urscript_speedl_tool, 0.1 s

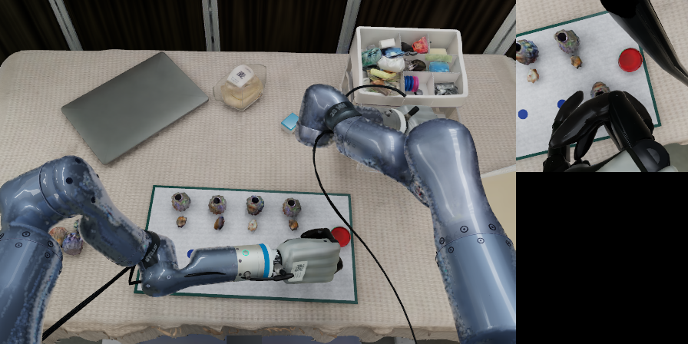R 295 733 488, -15 90 41, 93 0 36, 16, tips -14 99 108, -30 119 133, -30 80 81, -46 82 72, -61 84 62. L 118 794 282, 10 91 41, 96 3 -28, 51, tips 24 92 119, 42 137 132, 35 83 74, 52 79 71, 66 78 58. Camera 871, 1 87 49, 100 -1 0

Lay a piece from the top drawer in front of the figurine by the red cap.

speedl(in_tool([0.027, -0.009, -0.087, 0.05, -0.10, 0.01]), a=5) # right
rq_move(255) # right
set_thumb([0.000, 0.000, 0.000]) # right
set_index([0.000, 0.000, 0.000]) # right
set_middle([0.000, 0.000, 0.000]) # right
set_ring([0.000, 0.000, 0.000]) # right
set_little([0.000, 0.000, 0.000]) # right
speedl(in_tool([0.000, 0.006, -0.001, 0.00, 0.00, 0.00]), a=5) # left
rq_move(102) # left
set_thumb([0.000, 0.000, 0.000]) # left
set_index([0.000, 0.000, 0.000]) # left
set_middle([0.000, 0.000, 0.000]) # left
set_ring([0.000, 0.000, 0.000]) # left
set_little([0.000, 0.000, 0.000]) # left
